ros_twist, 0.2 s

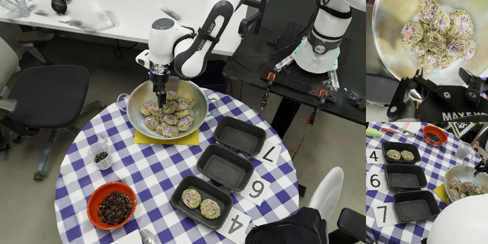R 439 -498 123, 10 -9 -99, 73 69 1, 88. Camera 1042 -60 958, -53 -28 -80, -47 88 0

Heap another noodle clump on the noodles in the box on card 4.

twist: {linear: {x: -0.021, y: -0.024, z: -0.002}, angular: {x: -0.01, y: 0.02, z: 0.04}}
gripper: {position: 0.088}
